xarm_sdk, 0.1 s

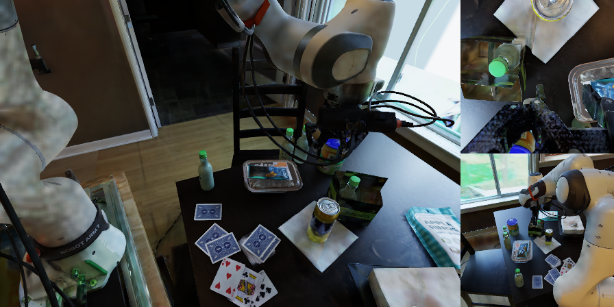R 601 -155 228, 3 -2 -100, -73 69 -4, 46. Camera 161 -405 629, 38 66 -65, 85 -52 -3
arm.set_servo_cartesian([601.3, -154.7, 228.5, -177.8, 0.3, -133.4])
arm.set_gripper_position(442)

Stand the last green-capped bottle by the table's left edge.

arm.set_servo_cartesian([629.0, -185.0, 209.4, -180.3, -0.1, -132.3])
